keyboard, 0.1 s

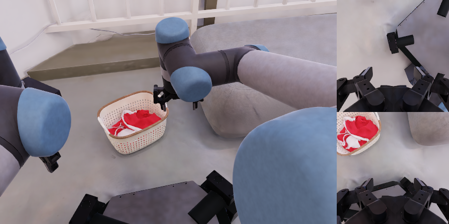R 34 562 582, 9 98 16, 100 -9 -3, 85. L -284 474 328, 1 100 -3, 87 -2 -50, 85. Camera 965, 0 71 71, 100 0 0

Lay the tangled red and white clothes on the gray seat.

R> a19 f12 w15 i1 q3 l1
